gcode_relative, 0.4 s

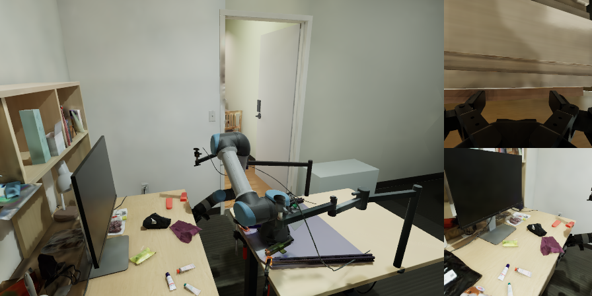R 406 -424 -90, 89 33 -32, -34 94 0, 85. Camera 556 931 813, -27 -91 -30, -96 29 0

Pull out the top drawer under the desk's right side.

G91 G1 X-1.8 Y-0.9 Z-2.9 A-0.4 B1.0 C-0.1 S84.9
